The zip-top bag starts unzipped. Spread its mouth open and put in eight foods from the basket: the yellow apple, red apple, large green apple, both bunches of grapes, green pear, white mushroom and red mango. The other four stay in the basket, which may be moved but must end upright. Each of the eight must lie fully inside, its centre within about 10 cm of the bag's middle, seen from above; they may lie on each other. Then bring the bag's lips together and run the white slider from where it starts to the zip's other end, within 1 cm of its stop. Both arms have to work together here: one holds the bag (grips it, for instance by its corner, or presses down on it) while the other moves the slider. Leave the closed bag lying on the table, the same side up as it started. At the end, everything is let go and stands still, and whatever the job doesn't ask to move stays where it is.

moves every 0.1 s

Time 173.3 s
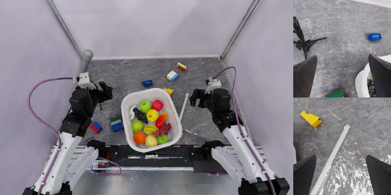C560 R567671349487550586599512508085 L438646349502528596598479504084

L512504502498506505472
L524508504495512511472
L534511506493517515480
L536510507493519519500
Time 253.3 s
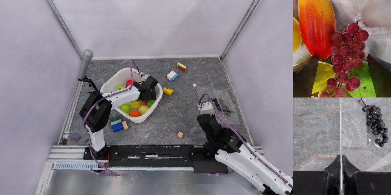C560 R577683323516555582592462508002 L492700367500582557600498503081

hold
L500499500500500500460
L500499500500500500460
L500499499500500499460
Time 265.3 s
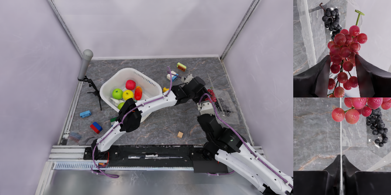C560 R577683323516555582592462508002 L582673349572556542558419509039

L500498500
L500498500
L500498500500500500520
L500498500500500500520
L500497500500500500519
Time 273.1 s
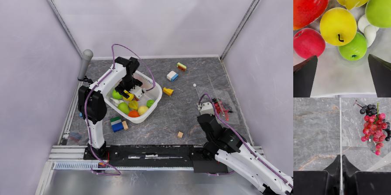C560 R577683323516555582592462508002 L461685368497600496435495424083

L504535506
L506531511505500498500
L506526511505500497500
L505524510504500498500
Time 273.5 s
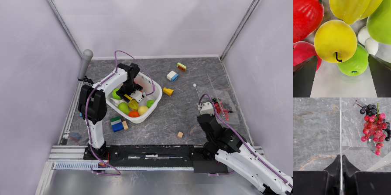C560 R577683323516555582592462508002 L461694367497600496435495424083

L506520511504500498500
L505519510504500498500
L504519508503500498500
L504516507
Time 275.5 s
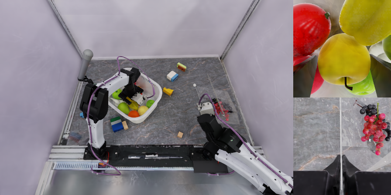C560 R577683323516555582592462508002 L462704370499600499435499424083

L500498499
L500499499
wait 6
L501498500500500500460
L501498501500500500460
L501498501500500500460
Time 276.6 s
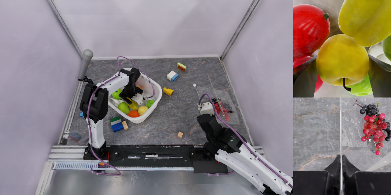C560 R577683323516555582592462508002 L462704370499600499435498424074

L501498501501500500460
L501498501501500500460
L501498502501500500460
L501481501
L501465501
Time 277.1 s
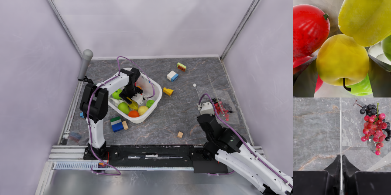C560 R577683323516555582592462508002 L462704370499600498435498424073

L510448500501500495490
L518437498503499490490
L530433491503498483490
L539432485503497478490
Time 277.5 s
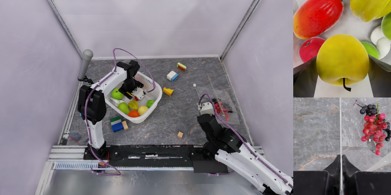C560 R577683323516555582592462508002 L466689371508600502436507424073

L547434482502495474490
L554435481502495472490
L556438481501495470490
L557438482501494470490
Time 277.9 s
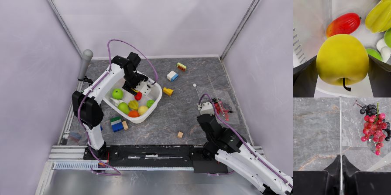C560 R577683323516555582592462508002 L480672367532595506441524423073

L559443482499493470490
L562446483497493471490
L563455484492493474490
L561462487488493477490
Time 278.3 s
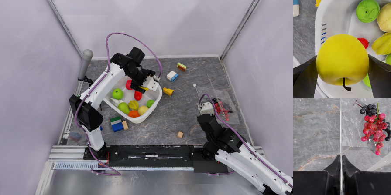C560 R577683323516555582592462508002 L495658363552585506452535419073

L552472491486493482490
L550488489481494486490
L549497484477494488490
L547496483479495489490
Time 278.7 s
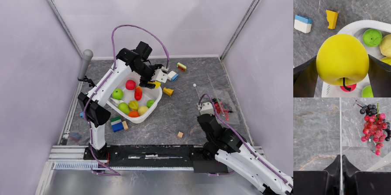C560 R577683323516555582592462508002 L508654362563578499461530413073

L549492481479495488490
L550488481479495487490
L548488483480495487490
L550490482479496487490
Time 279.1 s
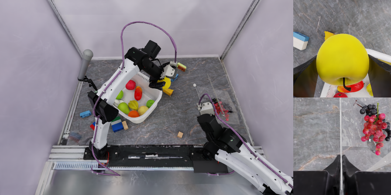C560 R577683323516555582592462508002 L521652358570570490468519407073

L551491481478496487490
L549489484480496488490
L552491484480496487490
L554492485480496485490
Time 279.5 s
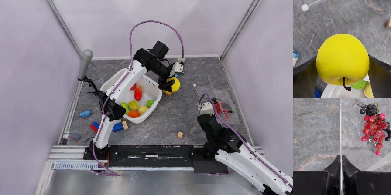C560 R577683323516555582592462508002 L532652355576563483472507404073

L548494485481496486490
L551500487484496484490
L552505488487495483490
L553504488491494481490
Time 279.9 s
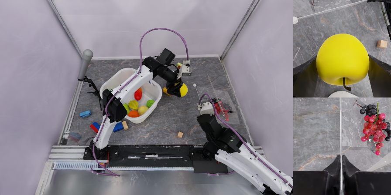C560 R577683323516555582592462508002 L544661351580554476479487403073

L545485491497495480490
L542470494501496477490
L537464497503496477490
L532470496502497480490
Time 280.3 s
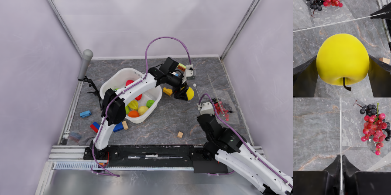C560 R577683323516555582592462508002 L553665349587544479484485402073

L529475495501498483490
L526478494501499485490
L522480494501499487490
L519484494500499489490
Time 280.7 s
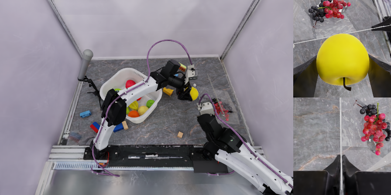C560 R577683323516555582592462508002 L559665349591537480485485402073

L517484494500499489490
L517485494501499490490
L516487494501499491490
L514486495501500491490
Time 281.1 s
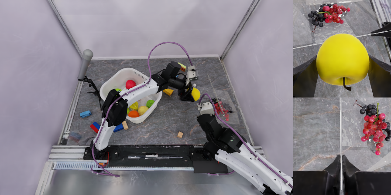C560 R577683323516555582592462508002 L561665348593533481485484402073

L512486496501500492490
L509487497501500494490
L508488497501500495490
L507489497502500495490
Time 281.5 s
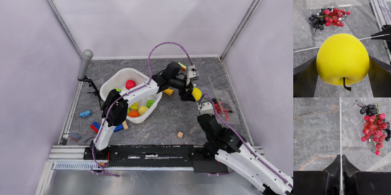C560 R577683323516555582592462508002 L562664348593531481485484402073

L507489497502500495490
L507490497502500496490
L505492497501500497490
L503493499
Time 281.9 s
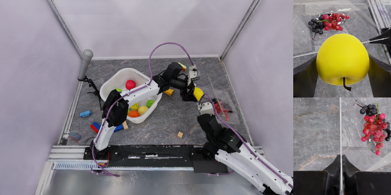C560 R577683323516555582592462508002 L564663347594528481484485402073

L500495501
L499497502
L498498502
L498499501
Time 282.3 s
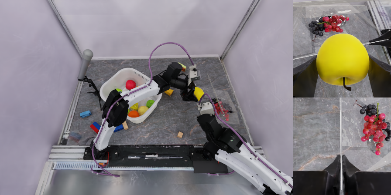C560 R577683323516555582592462508002 L565662347594527481484486402073

L498499501
L498499501
L499498501
L499497501
L499497501
L499498501
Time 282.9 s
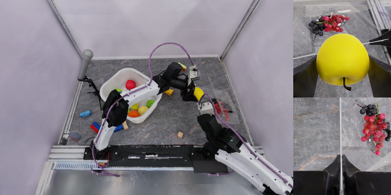C560 R577683323516555582592462508002 L564662347594527481484486402073

L500498500
hold
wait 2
L512504498
L524508496
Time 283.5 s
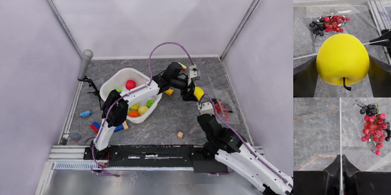C560 R577683323516555582592462508002 L565662347595527482485487402073

L535511495500499500490
L544517493
L544529493497499503490
L541534496496498504490
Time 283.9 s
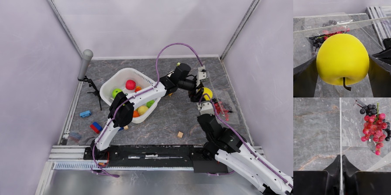C560 R577683323516555582592462508002 L576661344595525482484490402073

L527529500496498504490
L522527500496498503490
L519526500497498503490
L521525499498499502490
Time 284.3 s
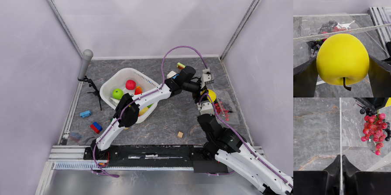C560 R577683323516555582592462508002 L581664344595526483485488402073

L519524498
L518524497
L516522496
L516520496
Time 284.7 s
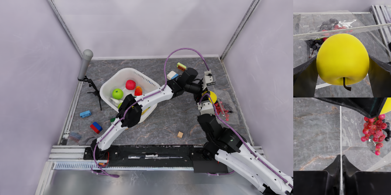C560 R577683323516554582592462506002 L583668344595528483486486402073

L516520496
L516519496
L516519496
L516517496
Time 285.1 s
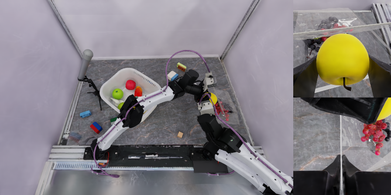C560 R577683323516554582592462507002 L585671343594529483487486402073

L514514497
L513511498
L512509498
L511509498
L511509498
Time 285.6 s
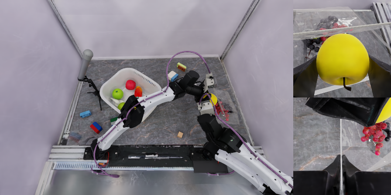C560 R577683323516554582592462507002 L585673343594529483487485402073

L511509498
L511507498
L509503498
L505497499
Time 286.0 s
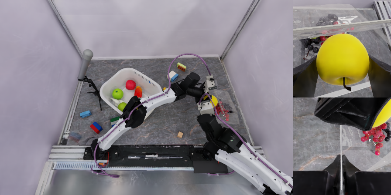C560 R577683323516554582592462507002 L588677343594529483487484402073

L503493499
L502492500
L502492499
L502492500
L502493500
L502493500
L502493500
L502493500
L501493500
L501493500501500498514
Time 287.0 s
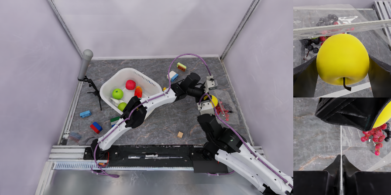C560 R577683323516554582592462507002 L588677343594529483487485402073

L501493500501500498511
L501494500501500498511
L497503500
L490516504496499507500
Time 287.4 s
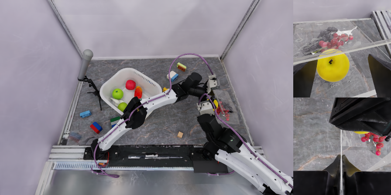C560 R577683323516555582592461508002 L591671341596522483485490402083

L490517504496499507500
L490517503496499507500
L481505503496499507500
L471493506496500507500
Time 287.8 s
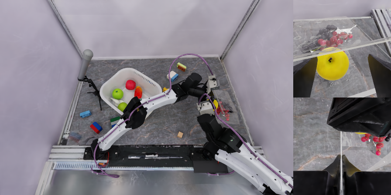C560 R577683323516555582592461508002 L590673341595525482485488402083

L459485509497500506500
L453472512
L450470510
L450476508
